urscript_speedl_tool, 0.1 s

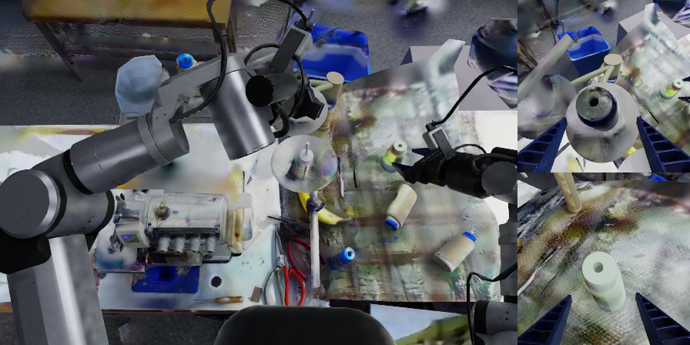R 355 847 369, -44 68 58, 83 7 55, 72. L 51 572 397, 37 70 61, 85 1 -53, 80. Camera 938, -4 93 36, 100 4 0

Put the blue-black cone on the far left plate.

speedl(in_tool([-0.102, 0.020, -0.171, -0.04, -0.40, 0.74]), a=5) # right
rq_move(77) # right
speedl(in_tool([-0.008, -0.004, 0.088, 0.00, 0.00, 0.00]), a=5) # left
rq_move(55) # left
